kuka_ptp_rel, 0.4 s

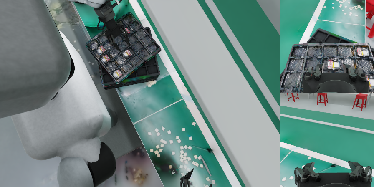R joints 82 -73 -85 116 3 -29 -78, 292 -462 231, 74 28 -60, 37 -93 2, 89. L joints 91 -17 -29 -121 -19 19 46, 269 200 150, 13 -60 -79, -98 -20 -1, 53. Camera 151 -199 1144, 8 16 -98, 89 -45 0

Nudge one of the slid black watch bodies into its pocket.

L: PTP_REL {A1 -2.68, A2 -1.59, A3 3.30, A4 0.64, A5 1.68, A6 0.32, A7 -0.14}
L: GRIP(52.3)
